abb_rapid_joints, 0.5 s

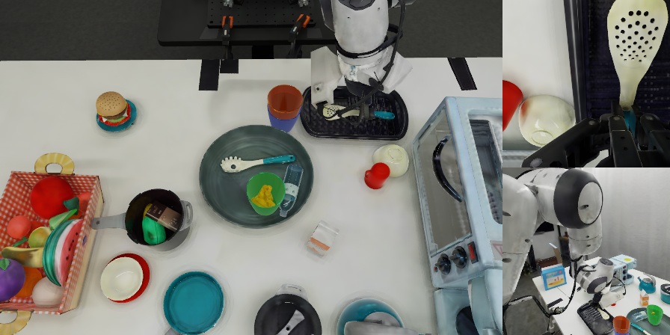R joints -10 28 29 -136 12 167 -81, 472 225 58, 0 29 -96, -100 7 2, 11. Camera 964 -36 756, -45 -1 -89, 0 100 -1
MoveAbsJ [-9.5,28.4,29.5,-136.3,11.9,166.8,-81.4], vmax, fine, tool0;
g_MoveTo 11.1;

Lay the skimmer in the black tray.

MoveAbsJ [-7.0,33.7,26.9,-135.3,10.0,171.7,-82.0], vmax, fine, tool0;
g_MoveTo 0.0;
